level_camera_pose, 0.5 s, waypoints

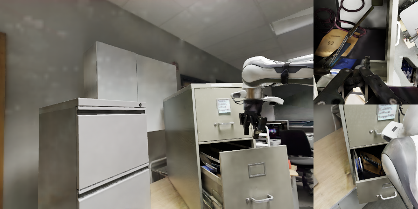R 431 105 717, -4 98 18, 14 18 -97, 55. Camera 591, 0 -8 100, 100 5 0
R608526429496598518514518403055

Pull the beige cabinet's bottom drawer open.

R610526429497598517518517403056
